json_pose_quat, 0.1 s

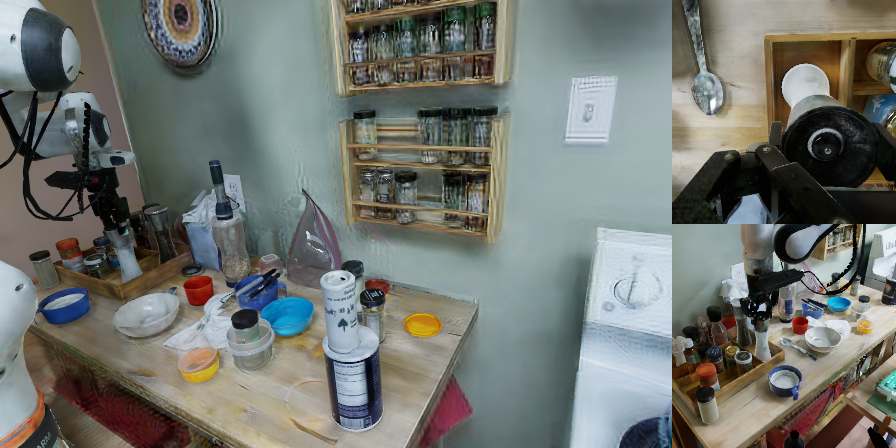R 433 453 177, 0 0 -100, -1 100 0, 62. Camera -70 -600 526, 77 53 -36, 54 -84 -9
{"arm": {"position": [0.433, 0.453, 0.177], "rotation": [0.001, -0.003, 1.000, -0.001], "gripper": 0.062}}

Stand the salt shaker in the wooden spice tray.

{"arm": {"position": [0.433, 0.454, 0.177], "rotation": [0.002, -0.001, 1.000, -0.001], "gripper": 0.021}}
